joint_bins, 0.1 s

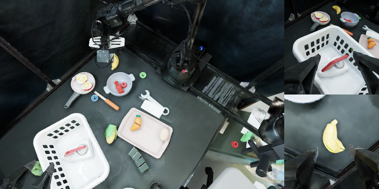R joints -58 5 23 0 62 -96, 293 -284 83, -1 0 -100, 78 62 -1, 56. L joints 11 -46 70 92 14 -112, 105 193 190, 40 -84 -37, -84 -50 23, 59. Camera -120 -12 707, 24 -30 -92, -77 -63 0

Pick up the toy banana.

128 131 131 128 122 128 234 128 128 128 128 128 128 255
